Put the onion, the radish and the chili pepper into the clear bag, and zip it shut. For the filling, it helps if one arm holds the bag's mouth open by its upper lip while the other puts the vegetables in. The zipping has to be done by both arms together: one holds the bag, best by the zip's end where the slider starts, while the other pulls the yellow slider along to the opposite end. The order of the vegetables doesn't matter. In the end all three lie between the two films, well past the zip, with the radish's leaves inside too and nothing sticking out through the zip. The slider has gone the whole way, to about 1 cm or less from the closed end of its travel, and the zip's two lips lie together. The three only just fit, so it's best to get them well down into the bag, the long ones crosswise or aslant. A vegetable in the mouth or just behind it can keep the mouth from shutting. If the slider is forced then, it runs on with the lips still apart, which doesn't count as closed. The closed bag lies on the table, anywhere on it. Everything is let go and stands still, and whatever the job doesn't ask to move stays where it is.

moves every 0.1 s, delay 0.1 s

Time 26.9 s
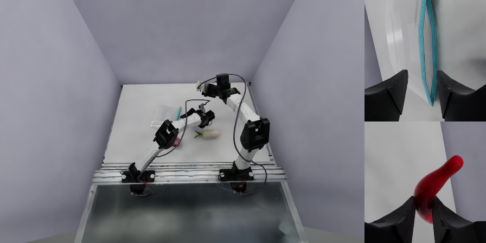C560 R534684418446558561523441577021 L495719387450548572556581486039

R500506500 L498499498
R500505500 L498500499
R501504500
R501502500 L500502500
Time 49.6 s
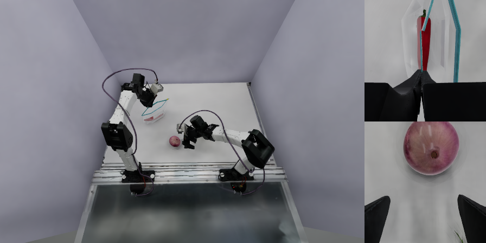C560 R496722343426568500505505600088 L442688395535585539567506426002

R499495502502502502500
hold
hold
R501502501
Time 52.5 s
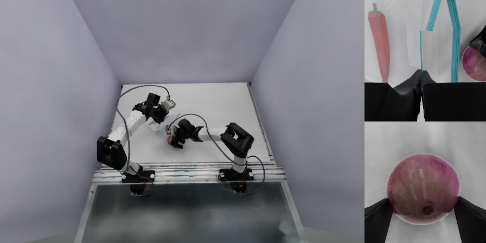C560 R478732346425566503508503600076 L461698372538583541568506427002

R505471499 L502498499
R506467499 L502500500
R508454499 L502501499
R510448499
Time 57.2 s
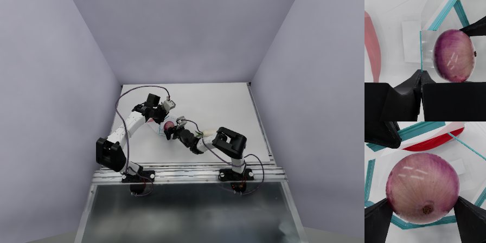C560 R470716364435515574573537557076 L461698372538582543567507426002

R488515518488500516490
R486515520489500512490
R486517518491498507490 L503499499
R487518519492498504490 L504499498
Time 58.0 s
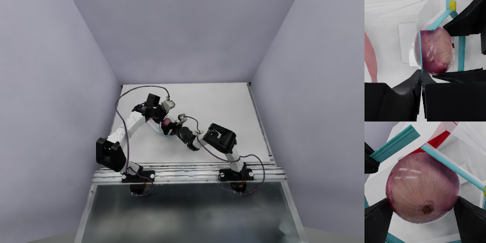C560 R465718372433508574563559551076 L460698373535583545568510428003

R500519506495499495500 L505499498498501498498
R500518506495499495500 L505499498498501498498
R501518505496500495500 L505499498498501498498
R503517503496500495514 L505499498498501498498
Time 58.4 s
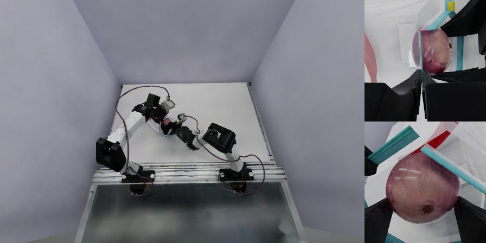C560 R464718372432509573562560551076 L460698373535583544568510428003

R504515502497501495513 L504499497
R504513501498501495511 L503498497
R506514502498502495500 L501497498
R507513502498502495500 L501497498
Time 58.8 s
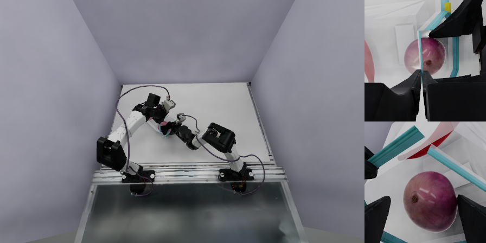C560 R463719372431509572561560551086 L461698373536583543569508428004

R507514502498502495500 L500498498
R515511492498502495500 L500499498
R522509482498502495500
R531504471498502495500
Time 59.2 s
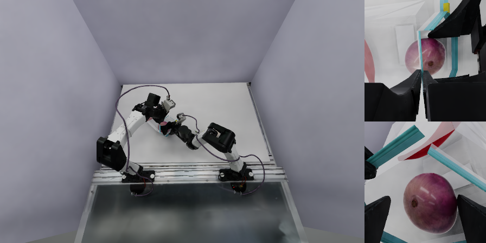C560 R463718372431509571561560551086 L461698372537583543568507427005

R537499464498503495500 L498500500
R531500472498504495500 L492499506503497503496
R531495473499504496500 L487499512505495505496
R533490473500505497500 L486498513506495505497
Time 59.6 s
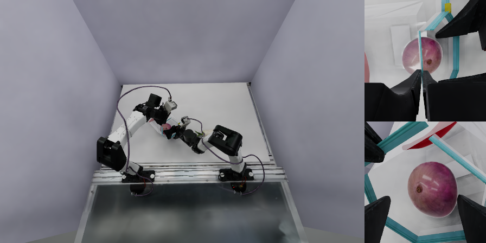C560 R471718364430512571562560551087 L465698369543583537565500424004

R531488473501504497500 L487499512506496505497
R536485478501498496500 L482494519504496507497
R539483484502491494500 L477490525502496508497
R533485488502490495500 L478492523501497508498
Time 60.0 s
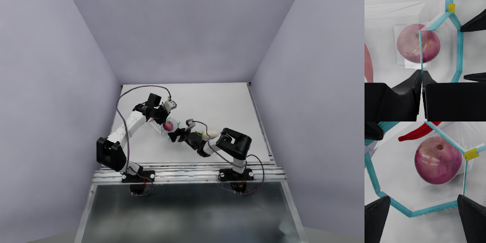C560 R479716358431515571564559549087 L464696371541582539566503425003

R536493492502486492500 L478499522498498508499
R529486491504480494500 L479512513493500510499
R523482488505479496500 L481516510491500510499
R527475490507477497500 L479514513491500511499
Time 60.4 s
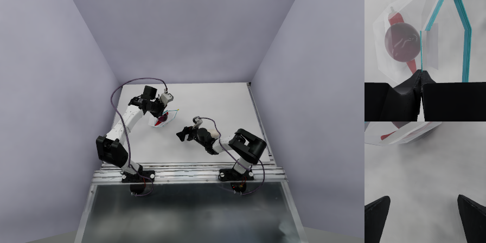C560 R494719360429527565567555550087 L459689378538581544569507427002

R526477488507473496500 L478512512491501511499
R521482484507474496500 L479512511492501510499
R525484486507474495495 L476514513491501511499
R525485485507472495495 L475515513489501512499
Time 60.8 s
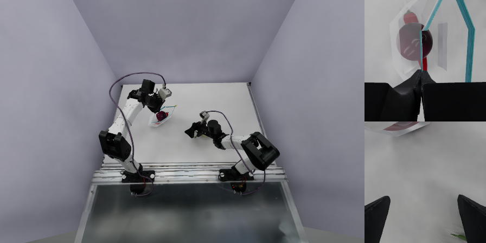C560 R506717362423533555563552557087 L455686383535584542569507428002

R519483485508473496500 L477516512490501511499
R522478492510473497500 L476518513490501510499
R522476493512471497500 L475520510491501509499
R517477492512473498500 L478519510492501508499
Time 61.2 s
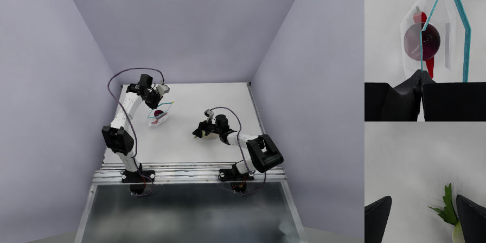C560 R517719361417541539556551565084 L451684389531587539569508428002

R524480494512473497500 L477519512493501507499
R525486491510470496500 L476519513493502506499
R521488491509473497500 L479519513493502506499
R526493492508473496500 L484521508493502505499
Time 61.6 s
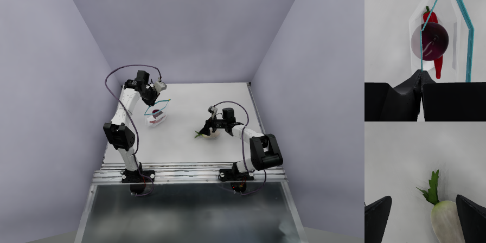C560 R528716363414545525546547575084 L445683394529588539569509428002

R527498487507471496500 L492522500493503504499
R521496488507473497500 L496522496493503504499
R526496490507473497500 L497521497493502503499
R528497486506473497500 L497521497493502503499
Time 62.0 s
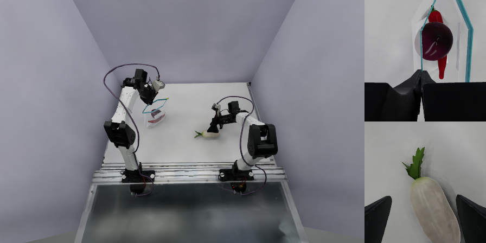C560 R539718365415552509536544582084 L443683396528588538569510428002

R522495489507475498500 L497521497493502503499
R526497490507476497500 L497519498494502503499
R526499489506476496500 L497516497495501503499
R526499493506477495500 L498510497496500502499
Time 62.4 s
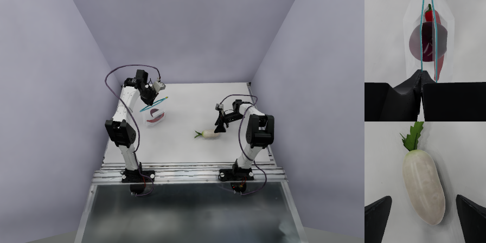C560 R549720365417555494522543588084 L443686396527589535567508427002

R517498494506482497500 L498507497497500502499
R514498492506484497500 L498506497
R512496494506486497500 L498506497
R512497498506487497500 L498505497
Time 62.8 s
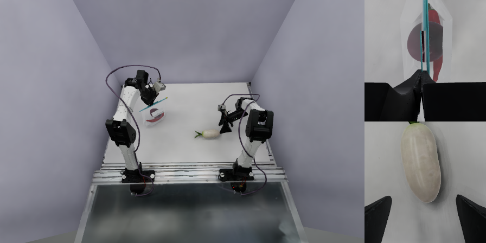C560 R557722365420558483511542590084 L443687396527590535567508426002

R510498499505488497500 L498505497
R509498499504489498500 L498505497
R507497499504490498500 L498505497
R506496500504491499500 L499504498
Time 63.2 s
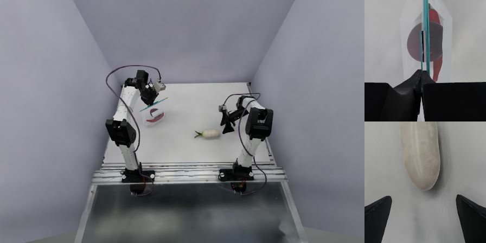C560 R561723365424561477505541591084 L443687396527590534567508426002

R505496499504492499500 L499504498
R505495500504492499500 L499504498
R502495499504493499500 L499504498
R499494500504494500500 L499503499
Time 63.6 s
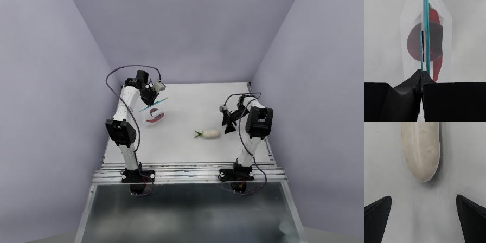C560 R564724365426562473502541591084 L443687396527590534567508426002

R497494499504495500500 L499503499
R496494500504496501500 L500503499
R496494500504496501500 L500502500
R495494500504497501500 L501502501
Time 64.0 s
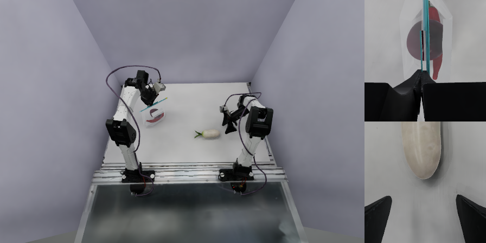C560 R564724365427562472500541591084 L443687396526591533567508426002

R496494501504497501500 L501502501
R497494501503498500500 L502501501
R497494501 L502501501
R497495501 L502501501
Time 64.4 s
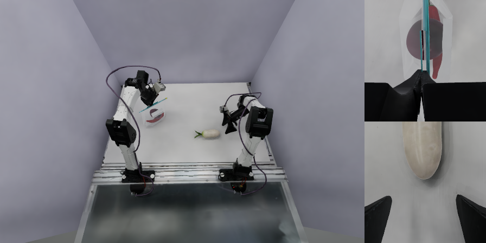C560 R564724365427562472498539592084 L442687395526591533567508426002

R497495501 L501501501
R498495501 L502501501
R499496501 L502501501
R500497500 L502501501
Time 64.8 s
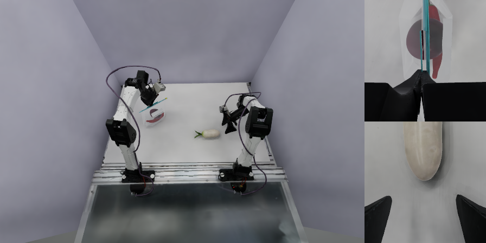C560 R564723365427563472498539592084 L442687395526591533567508426002

hold
hold
hold
hold
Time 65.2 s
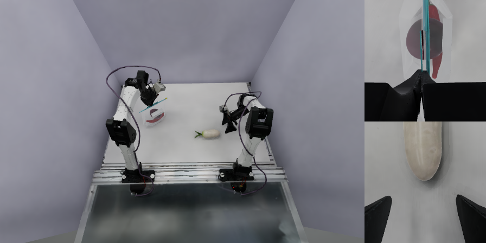C560 R564722365427563473498537593084 L442687395526591533567507426002

R488508497499498500500 L508506493507500494499
R476514495500495500500 L514510486513501489499
R468521492500495500500 L522511481515501488499
R466525491499496500500 L531506488516502487499
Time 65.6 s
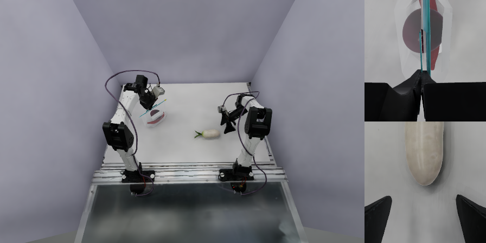C560 R560723364429563469493537593084 L441691389526590535567509427002

R473525493 L535507492512501490499
R477523497501503501500 L535511490508500491499
R480520498501505502500 L533514491507499493499
R482517500501505502500 L529513495508498494499
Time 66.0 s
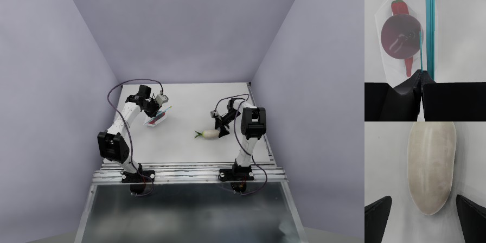C560 R552730360432564464489539591084 L450697379534587537565507424002

R486511503502505503500 L524501497511496495499
R491507504501505503500 L528484504516496493499
R494504503501504503475 L534469503519497491499
R495503502500504503475 L538463498519497490499
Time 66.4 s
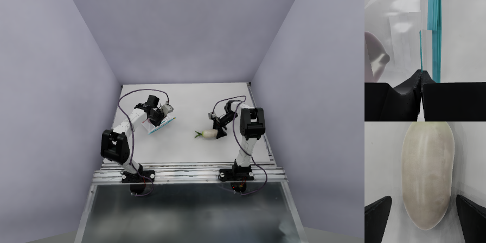C560 R550733360432565466490538592080 L454710371529591530565504424002

R495502501500503503461 L533461503518497489499
R495502500499503503478 L525462510516497489499
R496502500499503503484 L517464518515496489499
R497502500500502502484 L515466519515497489499
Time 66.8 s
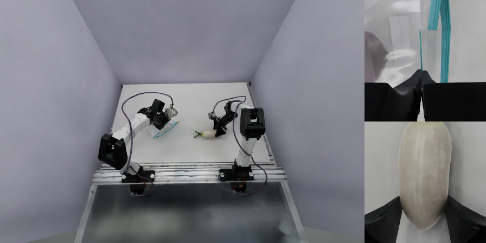C560 R549733360430564467491538592054 L460709366529590533564507424002

R498502500500501501484 L514466520515497489499
L513466520514498489499
L512467519514498490499
R501487501500502499490 L511473516511500492499
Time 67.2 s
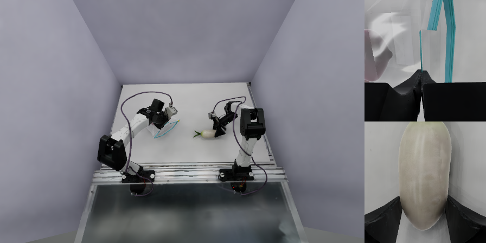C560 R548733360429562468492538592054 L460707367530588537567509426002

R501473501500505499490 L511480512508501494499
R501460501500507499490 L508488509505501496499
R501450500500508500490 L506493506503501497499
R495455497505507498490 L503497503
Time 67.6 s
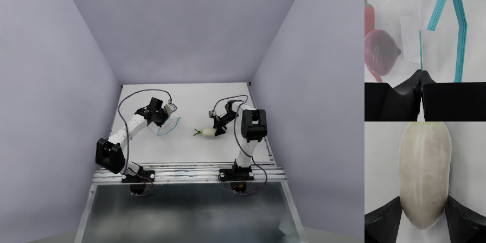C560 R548727361428564472495536593054 L462702370534583545568511427002

R490464495512504495490 L502498501
R485472493517502492490 L501499500
R482480492520500490490
R484486496522501488490 L499501499
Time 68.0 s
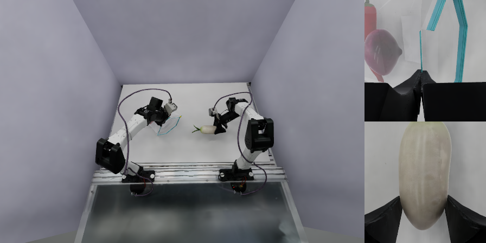C560 R544715358429568483499523597054 L463701371536582545568511427002

R488491501523502487490 L499502499
R489491504524503486490 L499502499
R489490507525503486490 L499502499
R489490509526504486490 L499502499
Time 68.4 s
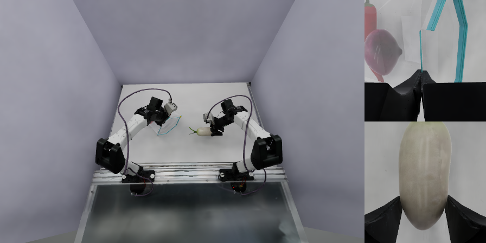C560 R538709353435576497497501600054 L463701371536582545568511427002

R490490510527505486490 L499502499
R490490511528505486490 L499502498
R490488513529506487490 L499501499
R490487515530506487490 L499502498
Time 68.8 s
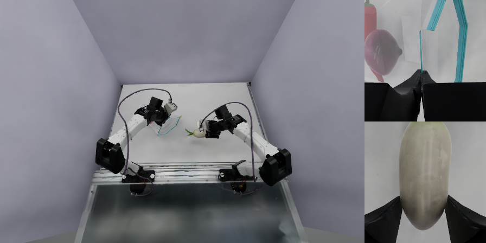C560 R532706350443581514492478597054 L463701371536582545568511427002

R490485516530507488490 L499502499
R490484517531508488490 L499502498
R490483517532508489490 L499501499
R490482517532509489490 L499502499
